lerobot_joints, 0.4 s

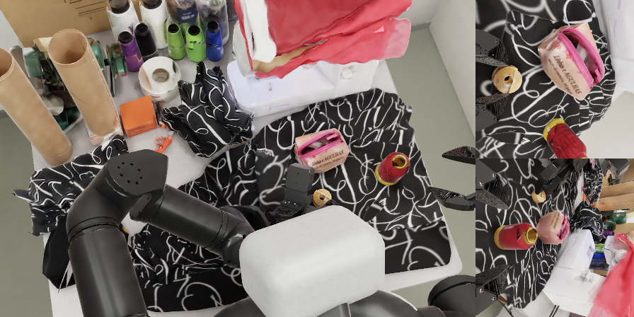R joints 24 -32 -36 -105 -15 11 79, 350 -373 124, 50 73 -47, 82 -57 0, 78. L joints -83 14 -131 -114 117 -25 46, 346 -140 29, 46 -50 -73, -48 -83 27, 37. Camera -12 96 1305, 35 -5 -93, -13 -99 0
{"right_j1.pos": 23.7, "right_j2.pos": -32.4, "right_j3.pos": -35.6, "right_j4.pos": -104.9, "right_j5.pos": -15.3, "right_j6.pos": 10.9, "right_j7.pos": 79.5, "right_grip.pos": 85, "left_j1.pos": -83.1, "left_j2.pos": 14.3, "left_j3.pos": -130.9, "left_j4.pos": -114.2, "left_j5.pos": 117.3, "left_j6.pos": -25.2, "left_j7.pos": 46.4, "left_grip.pos": 40}

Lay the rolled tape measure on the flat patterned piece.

{"right_j1.pos": 23.7, "right_j2.pos": -32.4, "right_j3.pos": -35.6, "right_j4.pos": -104.9, "right_j5.pos": -15.3, "right_j6.pos": 10.9, "right_j7.pos": 79.5, "right_grip.pos": 84, "left_j1.pos": -83.7, "left_j2.pos": 15.4, "left_j3.pos": -130.7, "left_j4.pos": -116.1, "left_j5.pos": 117.0, "left_j6.pos": -25.0, "left_j7.pos": 47.3, "left_grip.pos": 59}
